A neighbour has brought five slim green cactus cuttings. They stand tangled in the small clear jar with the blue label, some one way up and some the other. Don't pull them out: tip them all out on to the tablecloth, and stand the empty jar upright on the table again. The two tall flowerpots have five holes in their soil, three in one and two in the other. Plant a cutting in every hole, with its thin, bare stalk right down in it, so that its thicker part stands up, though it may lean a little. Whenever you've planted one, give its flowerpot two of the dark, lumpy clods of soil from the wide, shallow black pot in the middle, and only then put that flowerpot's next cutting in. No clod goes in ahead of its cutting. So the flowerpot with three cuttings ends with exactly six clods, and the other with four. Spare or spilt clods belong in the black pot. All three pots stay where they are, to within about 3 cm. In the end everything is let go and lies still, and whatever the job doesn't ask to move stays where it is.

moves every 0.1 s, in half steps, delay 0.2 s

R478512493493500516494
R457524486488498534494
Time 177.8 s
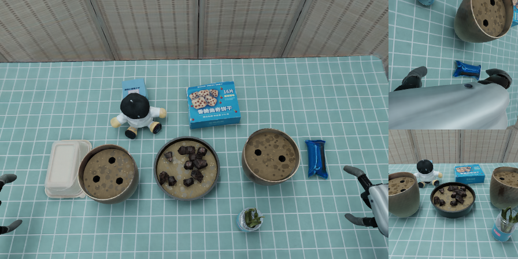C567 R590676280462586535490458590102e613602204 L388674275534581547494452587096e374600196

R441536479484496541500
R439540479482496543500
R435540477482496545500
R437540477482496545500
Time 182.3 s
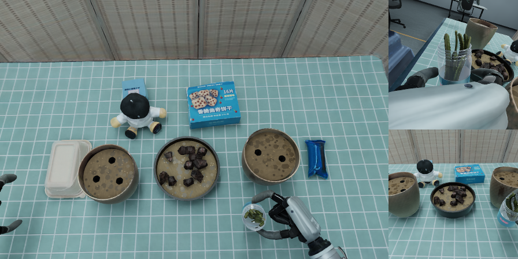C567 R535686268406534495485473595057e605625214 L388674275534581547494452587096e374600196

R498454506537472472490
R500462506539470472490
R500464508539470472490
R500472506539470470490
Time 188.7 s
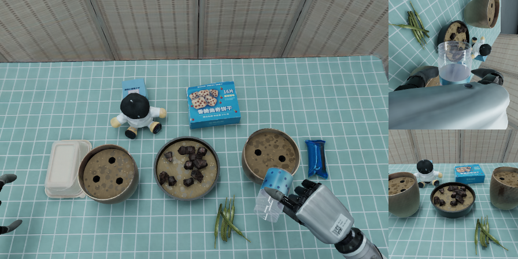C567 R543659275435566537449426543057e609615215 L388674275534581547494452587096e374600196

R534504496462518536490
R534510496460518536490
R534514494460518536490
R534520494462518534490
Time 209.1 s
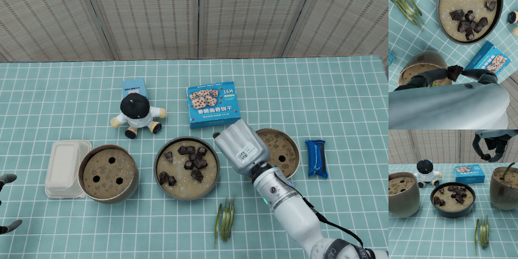C567 R523665306499597524439480576018e600610234 L388674275534581547494452587096e374600196

R541482518509518514490
R545488518509518514490
R555486522511522521490
R563514527511526519490
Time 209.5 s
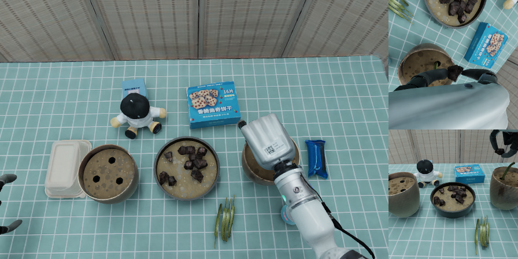C567 R532662310491594532454468583017e603619224 L388674275534581547494452587096e374600196

R555540522509522516490
R534564512506514510490
R522572507504508504490
R510570502
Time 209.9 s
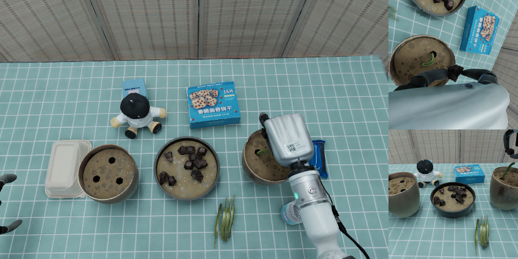C567 R542666315485591539470458586017e602628216 L388674275534581547494452587096e374600196

R508560500500504498490
R504552500
R500538500
R502526500
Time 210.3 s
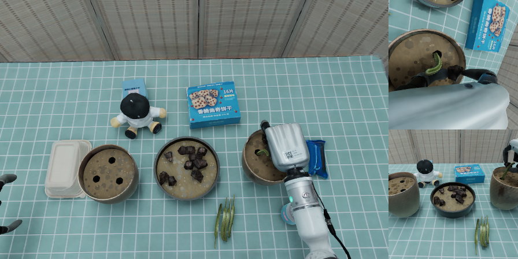C567 R544680316485590541474457586017e598636213 L388674275534581547494452587096e374600196

R500510500500500500518
R500504500500500500518
R500500500500500500514
R500500500500500500505
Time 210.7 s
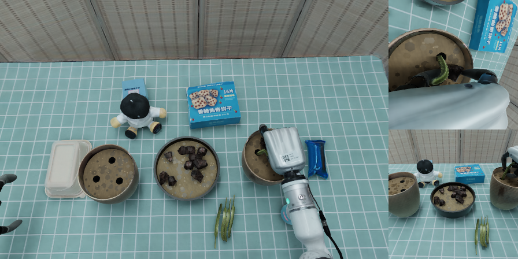C567 R545683315485590541474457586022e596638213 L388674275534581547494452587096e374600196

hold
hold
hold
R500482500
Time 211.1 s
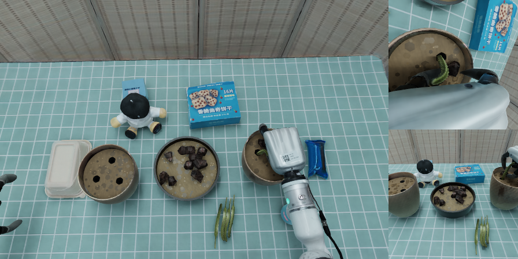C567 R545683315485590541474457586024e596638213 L388674275534581547494452587096e374600196

R500466500
R500446502
R502434502
R500454502
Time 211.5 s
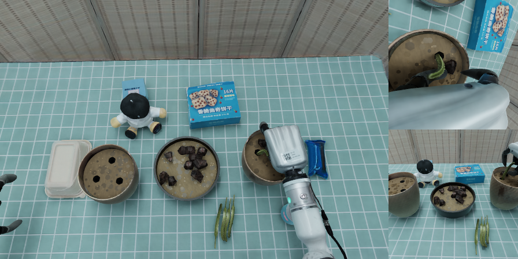C567 R544678315486590540474457587024e598636213 L388674275534581547494452587096e374600196

R500484500
hold
hold
hold
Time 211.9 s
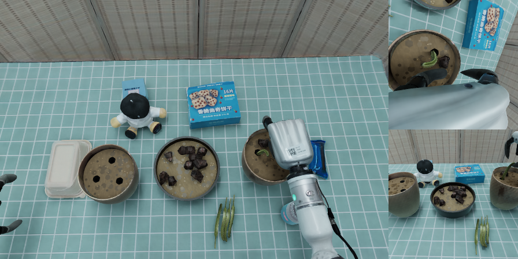C567 R544672316485590541474457586024e600631215 L388674275534581547494452587096e374600196

hold
R488464501500496494500
R476428501499494488500
R448424504497490482500
R434450505493486476500
R410494504491482470510
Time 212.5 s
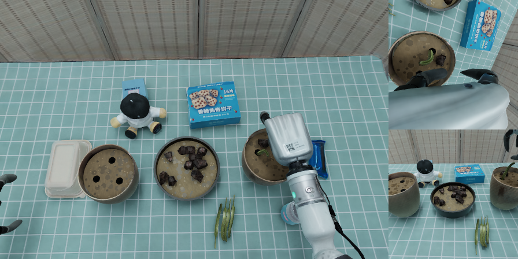C567 R540662316493592539467461586024e600626222 L388674275534581547494452587096e374600196

R404528504490480464510
R402564502488480463507
R412576504492482466500
R420588502491484470500
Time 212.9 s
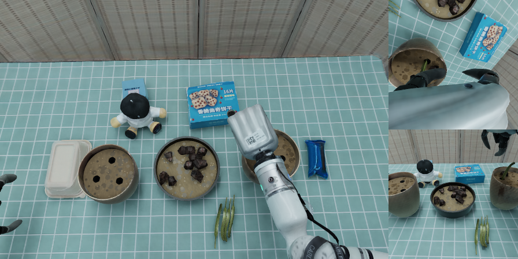C567 R523666317512594533448477582030e590621240 L388674275534581547494452587096e374600196

R424592501493484472500
R434596501493486474500
R440600499493488478500
R460582500497492486500
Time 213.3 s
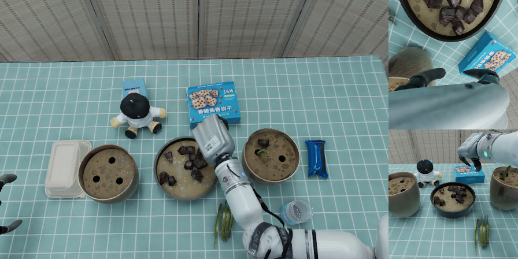C567 R510682317527591531438492578030e575624248 L388674275534581547494452587096e374600196

R476564497498494492500
R490532500
R494510500
R496498502
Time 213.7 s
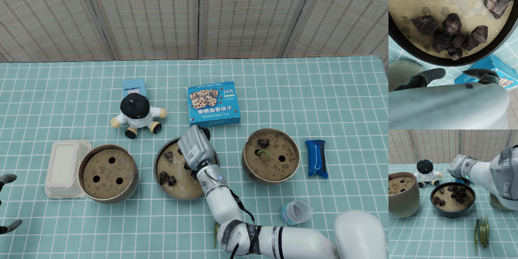C567 R503697317534589530433500575030e565629250 L388674275534581547494452587096e374600196

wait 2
R498522500
R498544500
R500548498
R500536498
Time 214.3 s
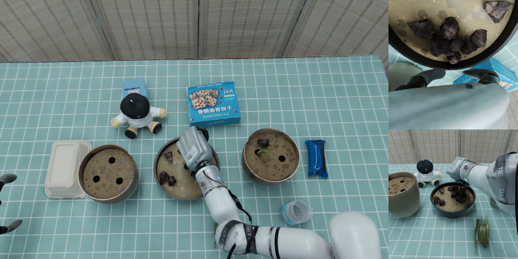C567 R502701318533589530433500574031e563631249 L388674275534581547494452587096e374600196

R502524498
R502520498
R502514500500500500491
R500512498500500500491e490496506
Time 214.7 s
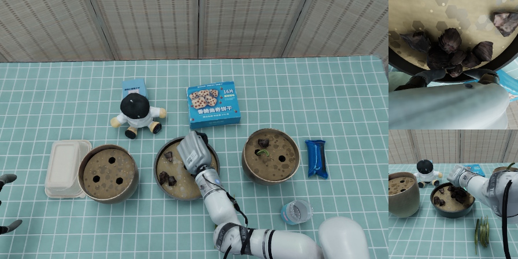C567 R502707318533589530433500574031e561634247 L388674275534581547494452587096e374600196

R500506498500500500471e492492508
R500504498498500498475
R502502500498500498485
R502502500500500500485
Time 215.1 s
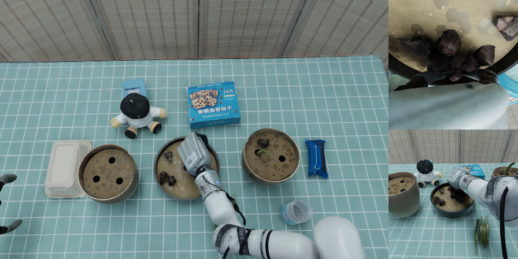C567 R502708317534589530433500574021e560634247 L388674275534581547494452587096e374600196

R502500500500500500485
R502476500
R502450498
R506416500496504508490
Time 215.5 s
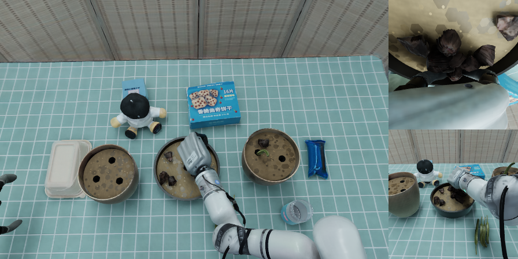C567 R502707317534589530433501574021e560633248 L388674275534581547494452587096e374600196

R512400499491508512490
R522390497485514519490
R526392491481518525490
R536398490477522529490
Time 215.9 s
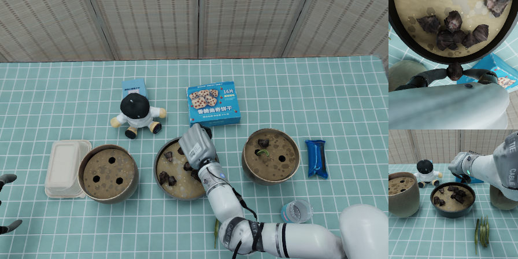C567 R504691316530592524436501577021e567623252 L388674275534581547494452587096e374600196

R541406488473522531490
R545414486471524533490e563400487
R541418486470524535490e559400477
R543426486471522533490
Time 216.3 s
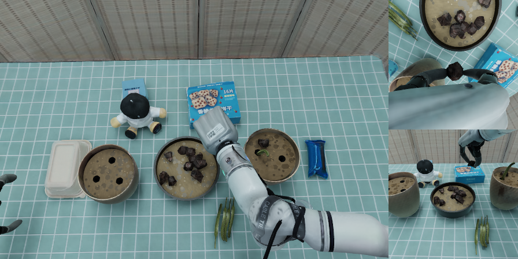C567 R512670313509600500449505586021e580604252 L388674275534581547494452587096e374600196

R541432488473522533490
R531450489479518525490
R524462493485514517490
R512482497492506510490
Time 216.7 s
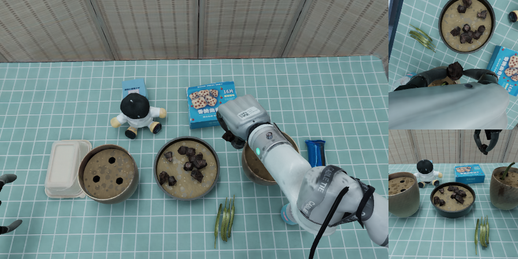C567 R519658310488598483459511591021e589590247 L388674275534581547494452587096e374600196

R506492502
hold
hold
hold
